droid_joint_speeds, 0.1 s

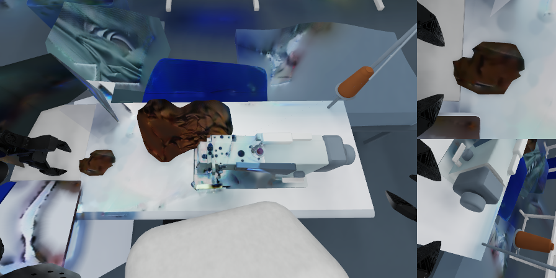R joints 18 -23 -66 -110 6 26 96, 275 -557 234, 71 37 -60, 50 -87 5, 92. L joints -16 64 -14 -53 -15 -25 -78, 355 588 59, 1 -21 -98, -100 -7 1, 76. Camera 158 13 867, 36 1 -93, 3 -100 0

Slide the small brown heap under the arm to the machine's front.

[0.00, 0.00, 0.00, 0.00, 0.00, 0.00, 0.00, 0.00, 0.00, 0.00, 0.00, 0.01, 0.00, 0.00, 0.00, 0.19]
